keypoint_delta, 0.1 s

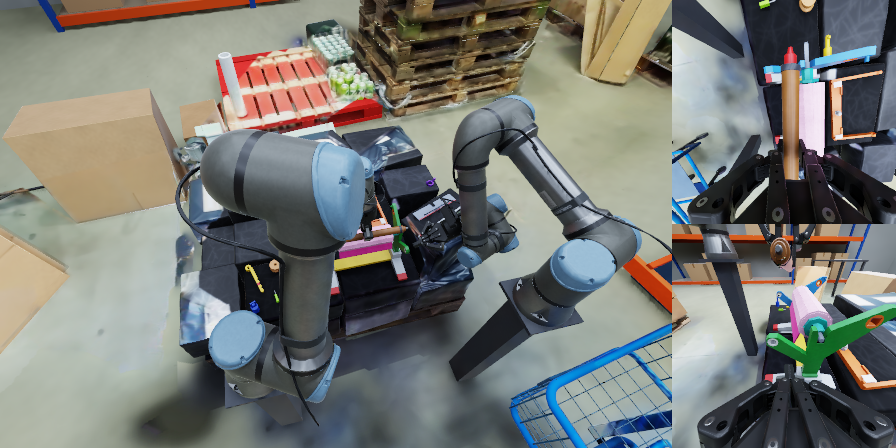R 287 1012 677, -84 50 -19, -22 0 98, 0. L 93 887 633, 12 99 4, -12 -2 99, 24. Camera 1146, -1 79 61, 100 1 0

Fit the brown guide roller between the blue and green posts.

R500500500500500500500500500 L510512492500500477498499526
